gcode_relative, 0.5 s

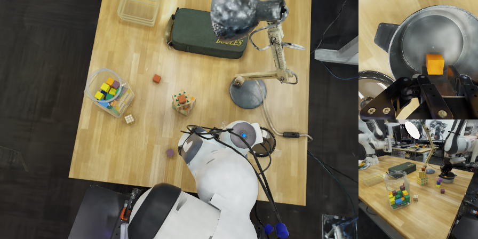R 488 -123 49, 7 -1 -100, 25 97 1, 33. Camera 311 3 1109, 19 6 -98, 31 -95 0

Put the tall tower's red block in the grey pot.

G91 G1 X24.9 Y61.5 Z85.5 A-0.3 B-0.2 C-12.7 S47.8
